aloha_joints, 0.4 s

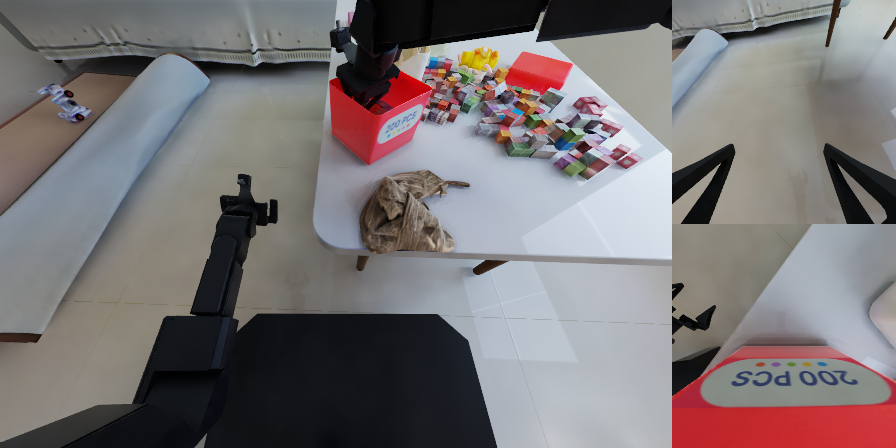R joints -100 14 112 -77 -109 -22 59, 668 -20 46, 21 12 -97, 60 -80 3, 26. L joints 5 -10 -1 87 1 0 -34, 602 270 -195, 84 7 -53, -1 -99 -15, 99. Torso joints 280. Base. Camera 220 24 320, 51 1 -86, 0 -100 -1
[0.081, -0.166, -0.015, 1.516, 0.020, -0.003, -0.590, 0.99, -1.738, 0.242, 1.956, -1.341, -1.900, -0.383, 1.026, 0.26, 0.280, 0.000, 0.000, 0.000]

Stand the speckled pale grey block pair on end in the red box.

[0.081, -0.166, -0.015, 1.516, 0.020, -0.003, -0.590, 0.99, -1.860, 0.279, 1.932, -1.377, -1.926, -0.375, 1.131, 0.36, 0.280, 0.000, 0.000, 0.000]
